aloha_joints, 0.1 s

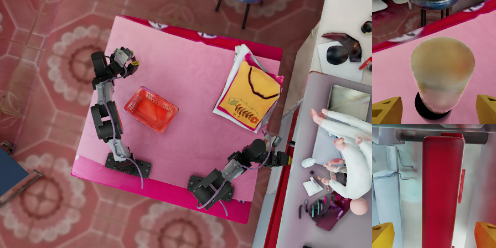R joints -33 73 17 34 49 -75, 183 -458 130, 10 -96 -25, 5 -24 97, 61. L joints 29 110 64 2 51 35, 456 296 107, 78 -46 -43, -50 -86 2, 56. Camera -100 -104 1957, 18 5 -98, 27 -96 0
[0.511, 1.915, 1.114, 0.035, 0.896, 0.619, 0.60, -0.576, 1.275, 0.305, 0.586, 0.854, -1.302, 0.65]

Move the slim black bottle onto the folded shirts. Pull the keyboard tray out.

[0.500, 1.927, 1.110, 0.073, 0.885, 0.603, 0.59, -0.581, 1.310, 0.327, 0.608, 0.813, -1.307, 0.65]
